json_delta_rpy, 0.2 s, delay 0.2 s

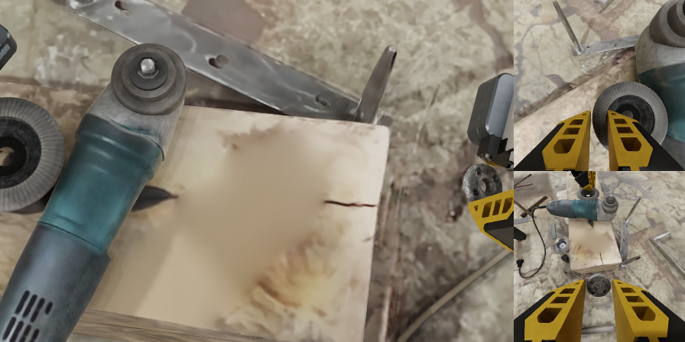R 405 -151 294, 19 70 -69, 96 -27 -2, 29. L 479 231 202, 38 -30 -88, -60 -80 2, 17. Camera 168 -1 1091, 29 1 -96, 1 -100 -1

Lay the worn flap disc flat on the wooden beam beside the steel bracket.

{"right": {"grip": 0.00}, "left": {"position": {"x": -2.1, "y": -0.6, "z": -9.2}, "rotation": {"roll": 0.2, "pitch": 0.1, "yaw": 0.1}, "grip": 0.00}}
